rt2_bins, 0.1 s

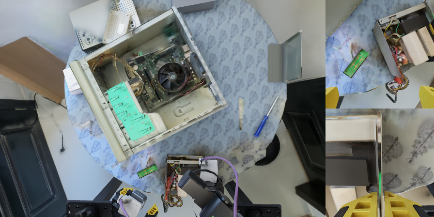R 149 -117 78, 0 -1 -100, -2 -100 1, 3. L 118 91 169, 39 -43 -81, -43 -87 25, 80. Camera 397 -10 857, 1 5 -100, 0 -100 -5

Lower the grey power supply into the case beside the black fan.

0 128 127 132 138 127 129 255 127 122 132 121 126 137 23
